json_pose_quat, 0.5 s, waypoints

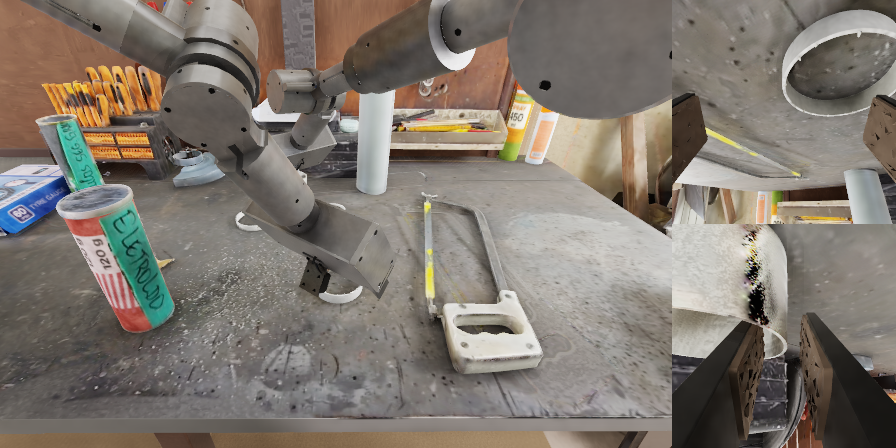R 729 131 53, 56 43 -71, -62 78 -1, 17. L 414 -26 54, 45 -35 -82, 62 79 0, 78. Base. Head 0 32. Camera 76 -2 342, 85 0 -53, 0 -100 0
{"right": {"position": [0.729, 0.131, 0.053], "rotation": [0.362, -0.305, 0.872, 0.122], "gripper": 0.017}, "left": {"position": [0.414, -0.026, 0.054], "rotation": [0.281, 0.311, 0.903, -0.095], "gripper": 0.078}, "base": [0.000, 0.000, 0.000], "head": [0.000, 0.550]}

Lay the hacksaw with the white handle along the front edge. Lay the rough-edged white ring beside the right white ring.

{"right": {"position": [0.723, 0.132, 0.088], "rotation": [0.361, -0.310, 0.871, 0.122], "gripper": 0.030}, "head": [0.000, 0.548]}
